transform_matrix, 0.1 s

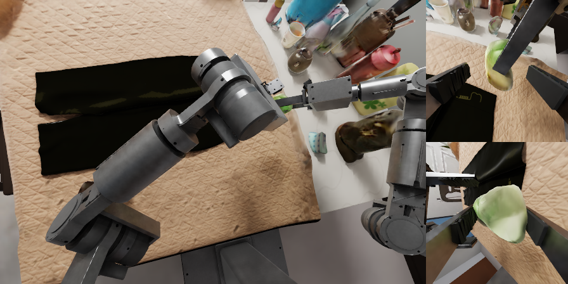R 521 -84 170, 17 71 -69, 6 -70 -71, 58. L 522 -44 193, 6 -71 -71, -95 -26 18, 80. Camera 356 238 646, 17 -22 -96, -18 -97 19
right matrix: 0.983 0.061 0.175 0.521 -0.082 -0.704 0.705 -0.084 0.166 -0.707 -0.687 0.170; gripper: 0.058
left matrix: 0.313 -0.948 0.061 0.522 -0.658 -0.263 -0.706 -0.044 0.685 0.181 -0.706 0.193; gripper: 0.080

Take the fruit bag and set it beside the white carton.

right matrix: 0.983 0.062 0.175 0.522 -0.081 -0.704 0.705 -0.084 0.167 -0.707 -0.687 0.170; gripper: 0.051
left matrix: 0.312 -0.948 0.058 0.523 -0.660 -0.260 -0.705 -0.069 0.683 0.182 -0.707 0.170
